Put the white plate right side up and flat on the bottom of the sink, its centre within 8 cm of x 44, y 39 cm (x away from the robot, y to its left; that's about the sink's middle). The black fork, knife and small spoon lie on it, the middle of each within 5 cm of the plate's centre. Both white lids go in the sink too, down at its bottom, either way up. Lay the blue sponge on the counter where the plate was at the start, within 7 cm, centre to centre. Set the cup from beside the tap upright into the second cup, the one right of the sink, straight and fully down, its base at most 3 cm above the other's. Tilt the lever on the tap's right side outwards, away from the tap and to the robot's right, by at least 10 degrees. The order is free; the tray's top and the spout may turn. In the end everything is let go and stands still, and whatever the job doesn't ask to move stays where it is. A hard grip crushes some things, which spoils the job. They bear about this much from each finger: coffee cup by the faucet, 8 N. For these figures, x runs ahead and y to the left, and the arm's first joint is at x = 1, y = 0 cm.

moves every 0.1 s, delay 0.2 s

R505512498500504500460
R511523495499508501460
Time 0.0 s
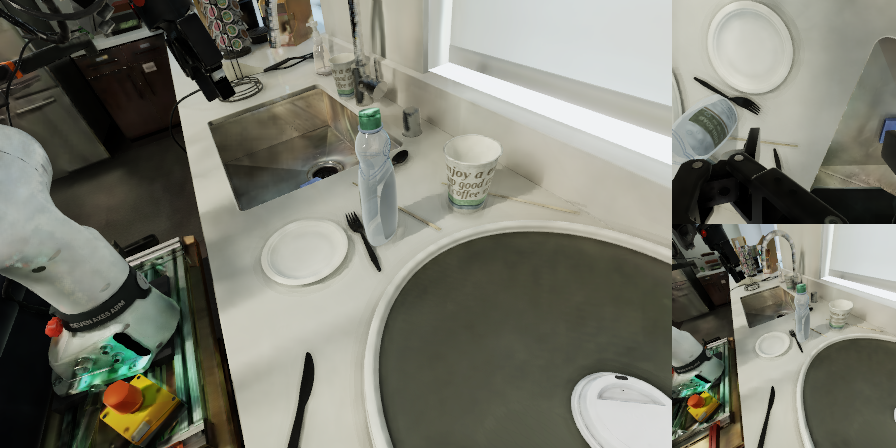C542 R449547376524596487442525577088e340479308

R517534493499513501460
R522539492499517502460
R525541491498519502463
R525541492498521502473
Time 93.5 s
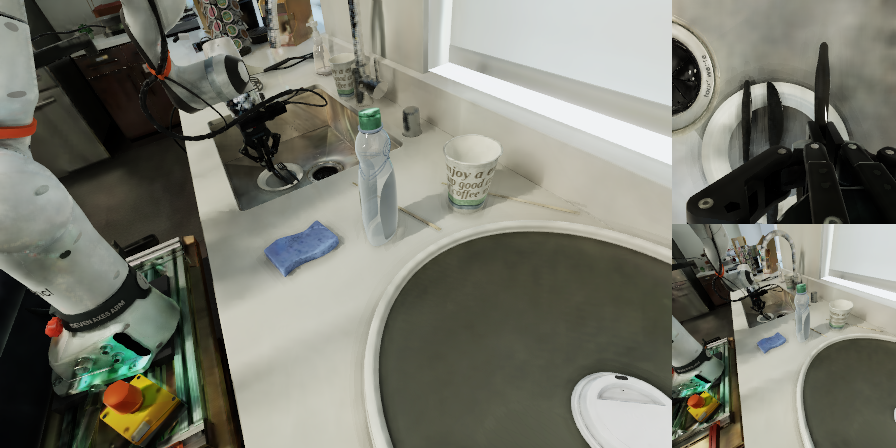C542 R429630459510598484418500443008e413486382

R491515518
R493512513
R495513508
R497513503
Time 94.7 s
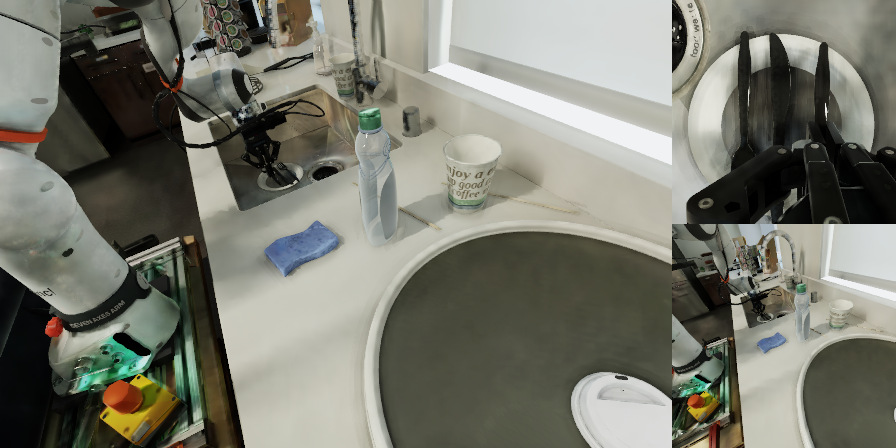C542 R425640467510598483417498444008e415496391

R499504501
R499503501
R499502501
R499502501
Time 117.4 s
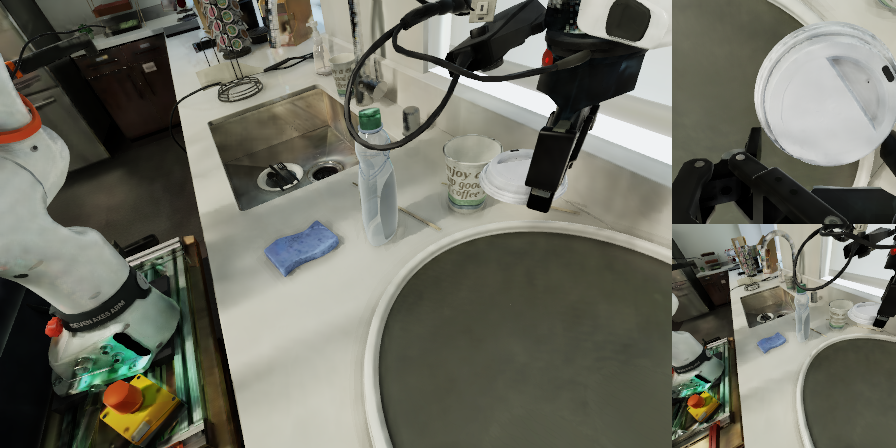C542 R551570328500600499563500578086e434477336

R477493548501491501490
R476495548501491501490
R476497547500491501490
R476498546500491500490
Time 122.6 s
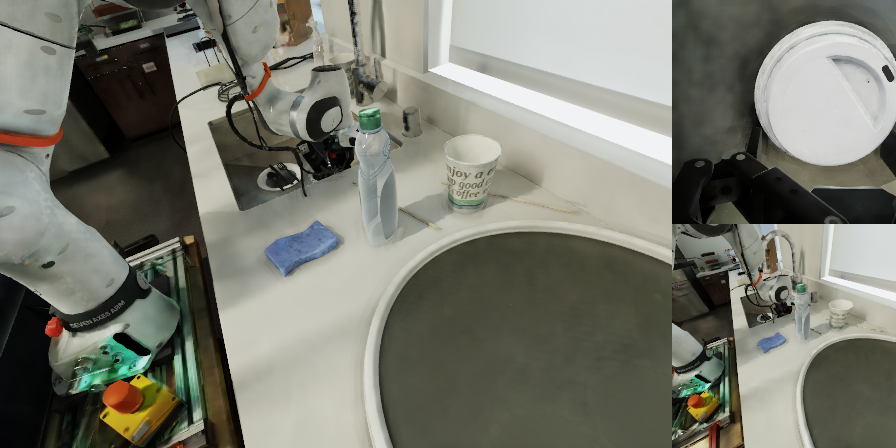C542 R484648437498600499462500593086e437498376

R500504500501497497500e494500507
R499503500501497498500
R498503500501497498500
R497503499
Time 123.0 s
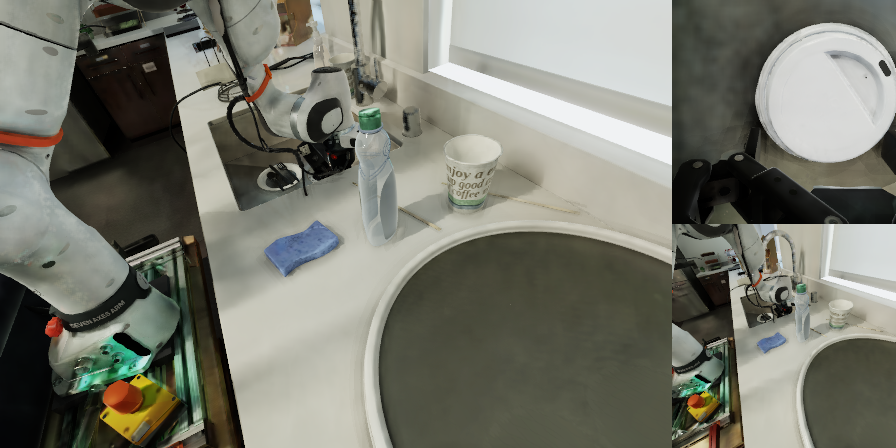C542 R485649437499600499461500592088e437498376

R497502498
R496501497
R497499497
R498498497
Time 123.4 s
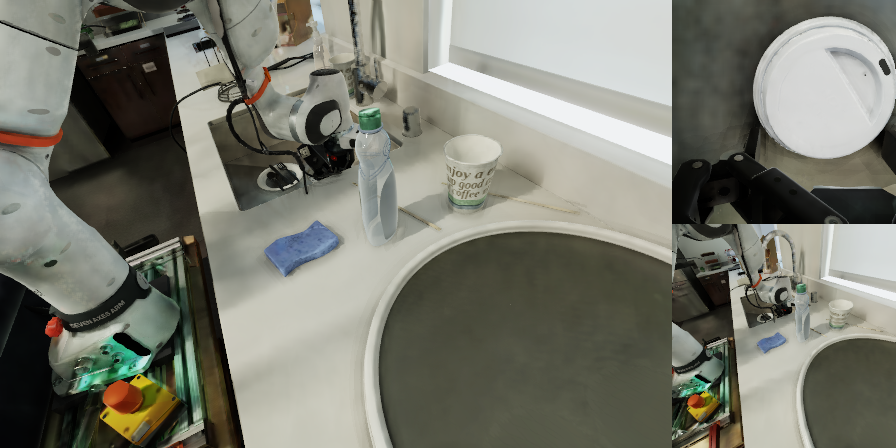C542 R485650438500600500459500591088e436499377

R498498498
R501495499
R505492500
R505477501
R506462502
R504465501
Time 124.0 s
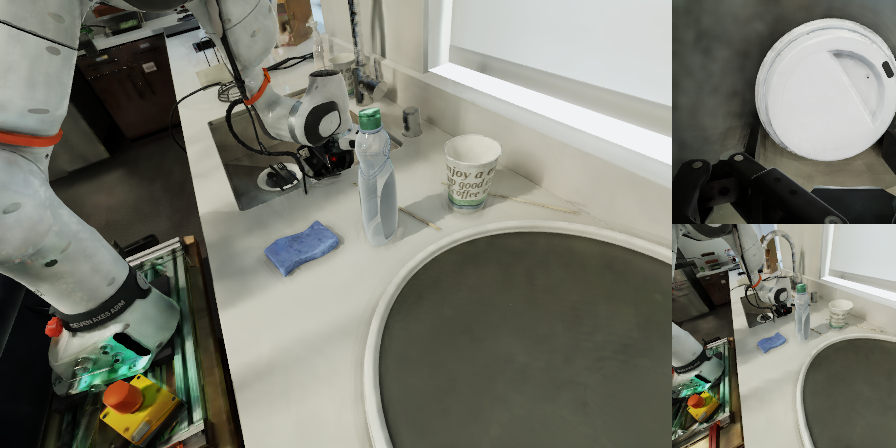C542 R485650438500600500459500591088e436498377

R500473498
R496484496
R495493495498500503500
R495497496498500503500
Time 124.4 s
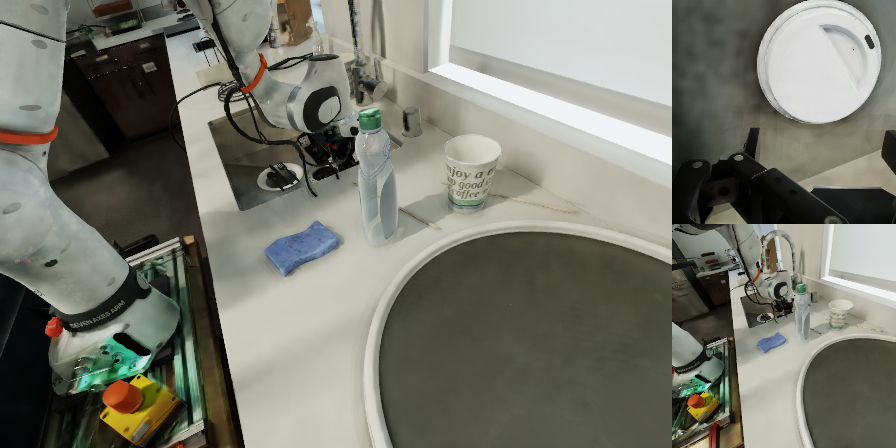C542 R487642439502600502459499591088e434495376

R496497497498500503500
R498496499
R500496500
R501496501
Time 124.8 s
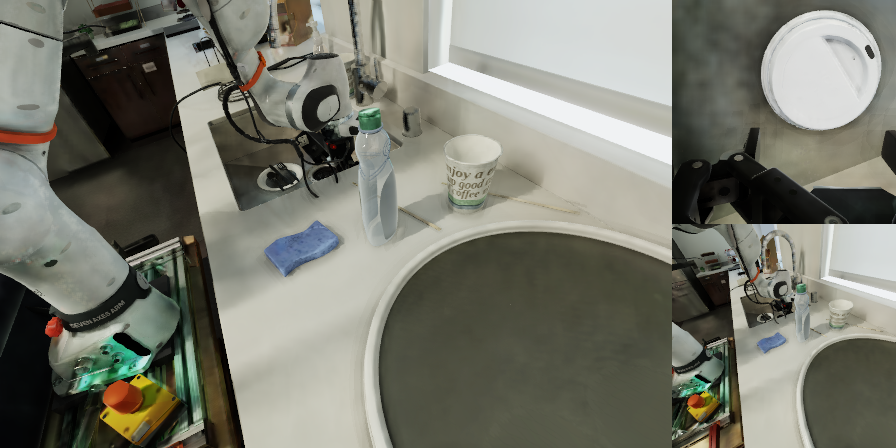C542 R486641438500600500459500591088e434494375

R502498501
R502500501
R501501502
R501502502
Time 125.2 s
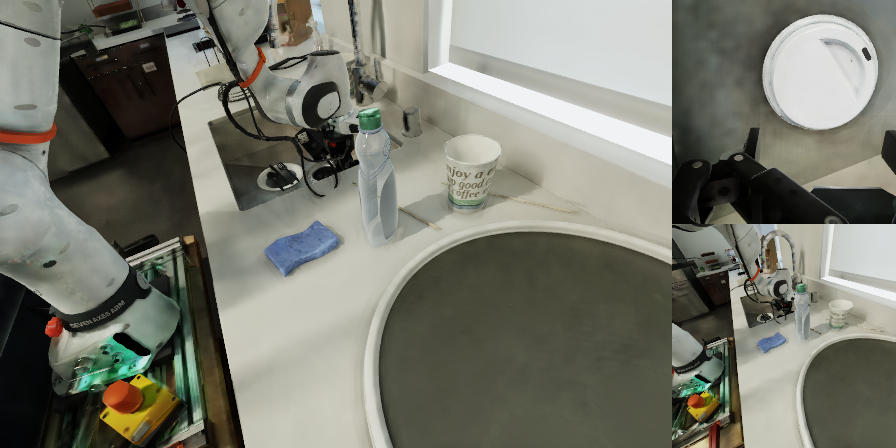C542 R486640438499600500459500591088e434493374

R501502502
R502502501
R502502501
R502502501
R501502501
R501502501
R501503500
R501502500
R501502500
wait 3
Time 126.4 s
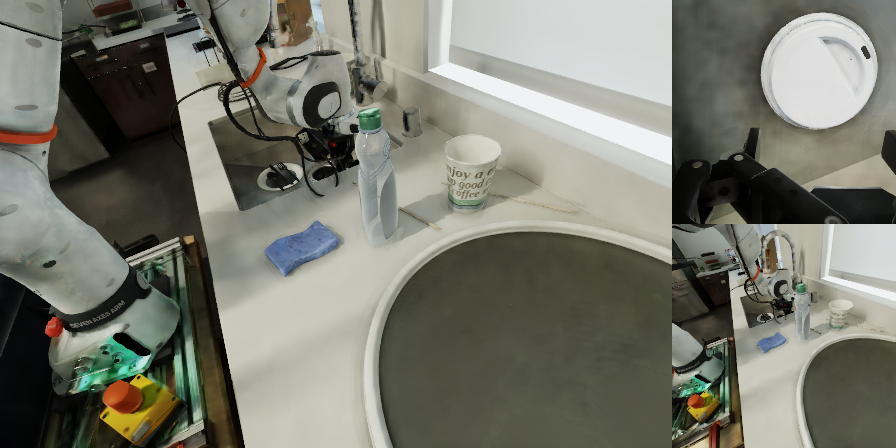C542 R486640438499600500459500591088e434493374

hold
R504486500500500499492
R508472500500500499492
R511459499500500499493
R512449496
R511445493
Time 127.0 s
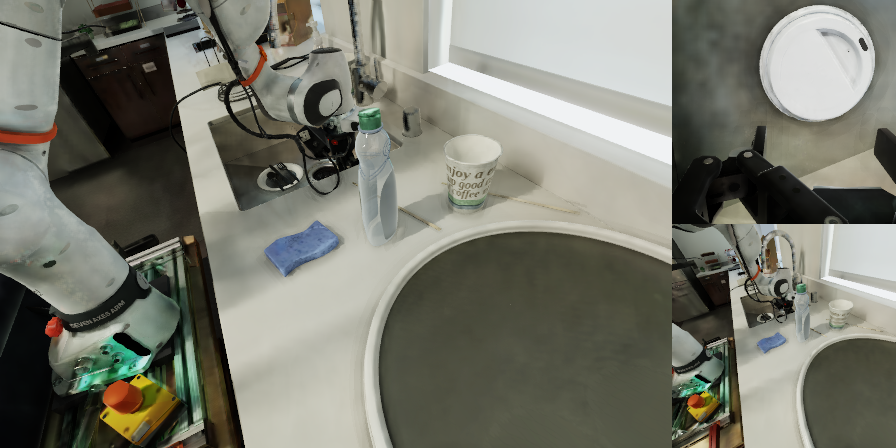C542 R488638439500600500459500591079e434492374

R510445491
R508447489
R507450488
R507452486
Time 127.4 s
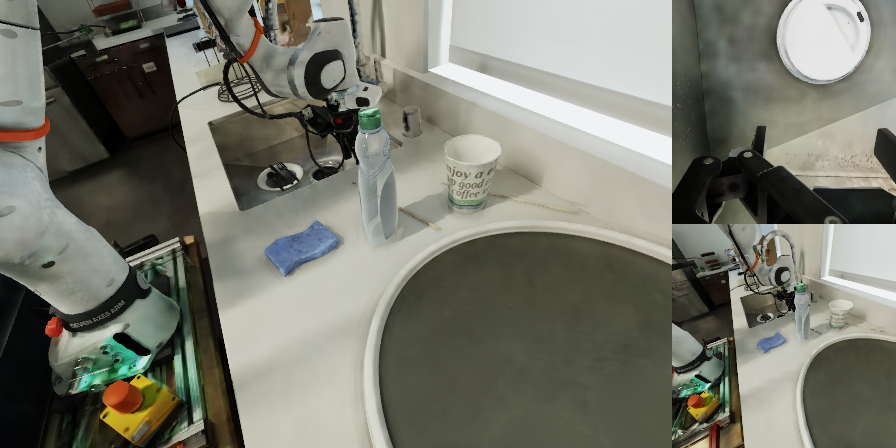C542 R494622438502600499459502591079e430486369

R507453484
R508454482
R508454480
R508456478
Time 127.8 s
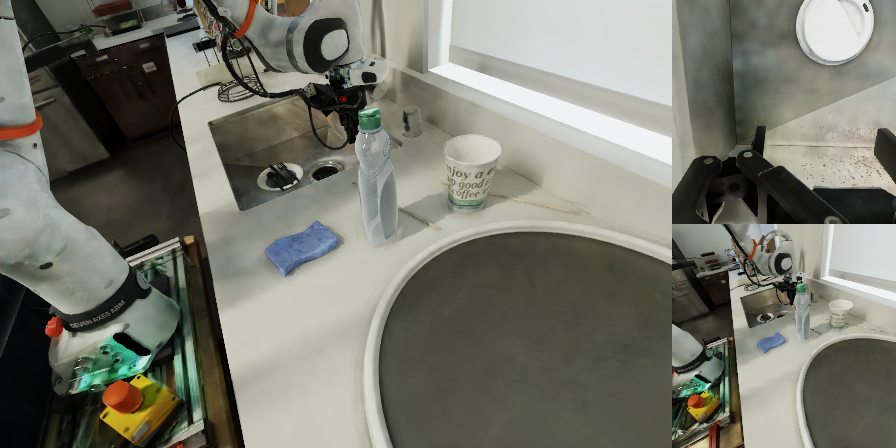C542 R498611434502600499459502591079e427481364

R509457476
R509459474
R509461472
R509463469
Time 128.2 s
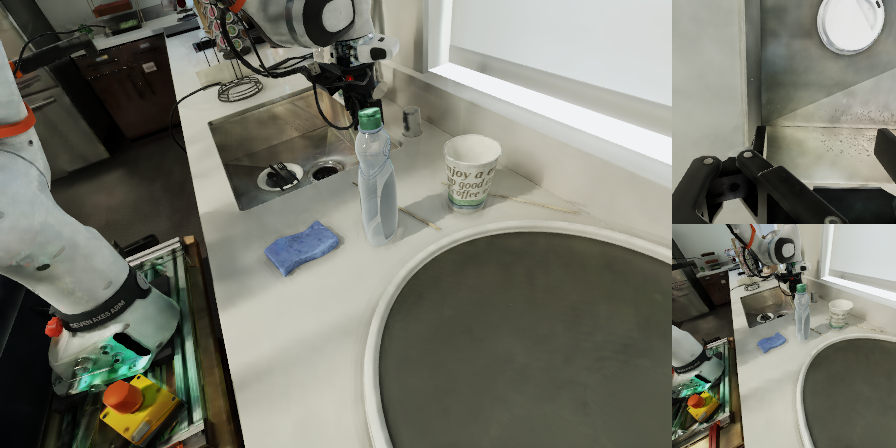C542 R503599428502600499459502591079e424476359

R509465468
R510467466
R510469464
R509472463
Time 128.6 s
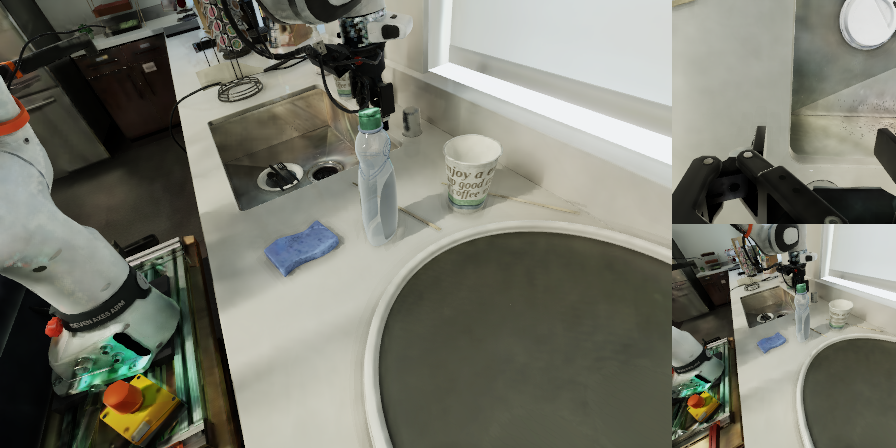C542 R508589419501600499459502591079e421473354

R509473462
R509475461502500501506
R508477460502500501506
R508479459502499501505
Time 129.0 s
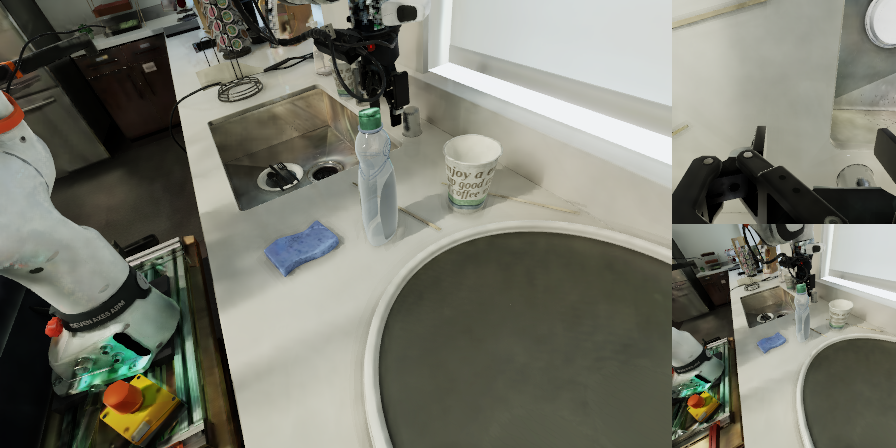C542 R514581408501600498459502591080e419471349

R507481459
R507483459502498501500
R506484459502497501500
R506486458502497501500
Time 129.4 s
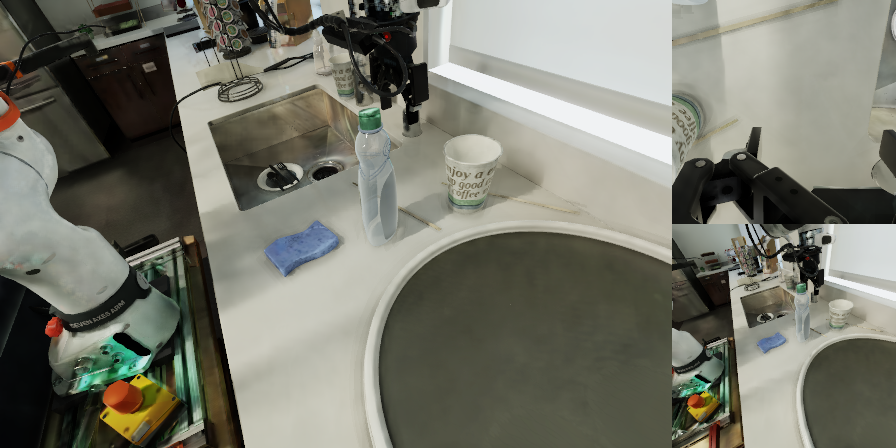C542 R520575394501600498458502591085e417469345

R506487458502497501500
R506488457502497501500
R506489458502497501500
R506491458502497501500
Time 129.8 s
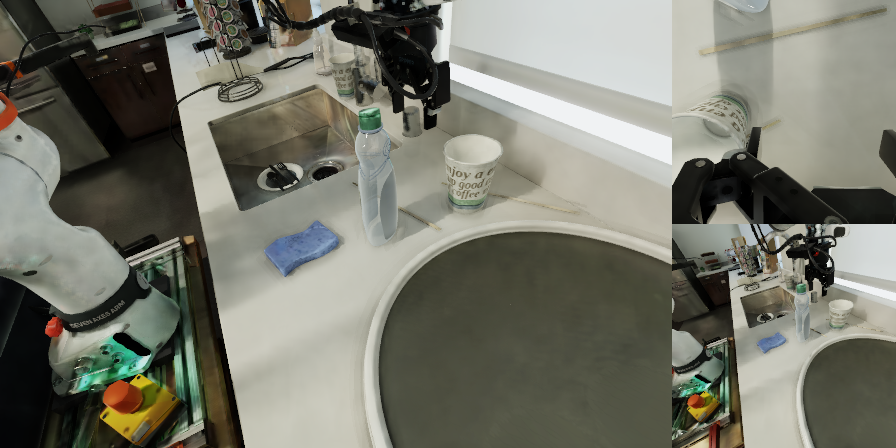C542 R524572380501600498455502589085e417468342

R506492458502497501500
R507493458502497501500
R507494458502496500500
R508495459502496500500
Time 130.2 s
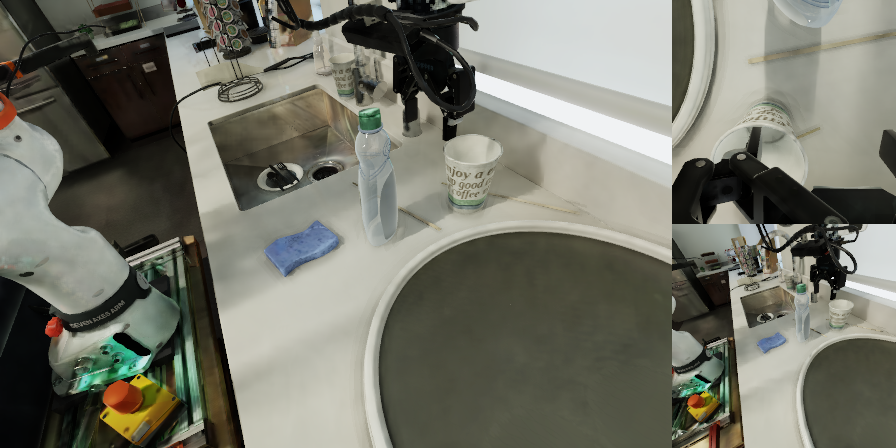C542 R527571366500600498452502588085e417468339

R508496459503497500500
R508497459503497500500
R508499458503497500500
R509501458502497500500
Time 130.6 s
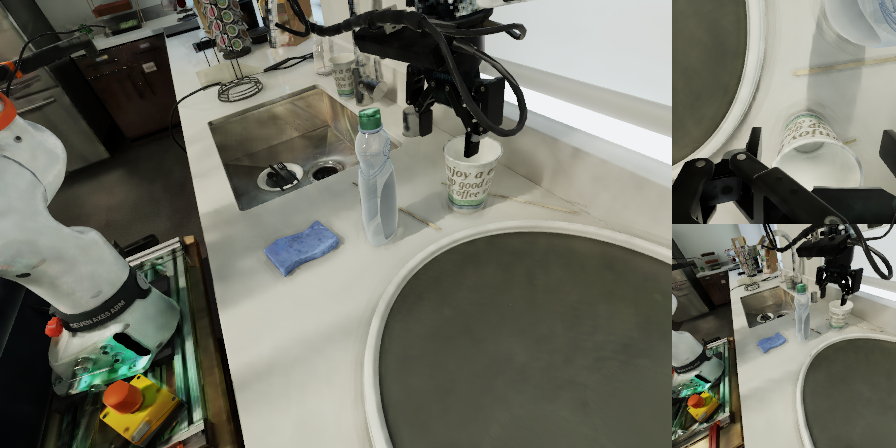C542 R530570354500600498449502586085e417468337

R510503459502497500500
R511505460502497500500
R512507460502497500500
R513509459502497500500
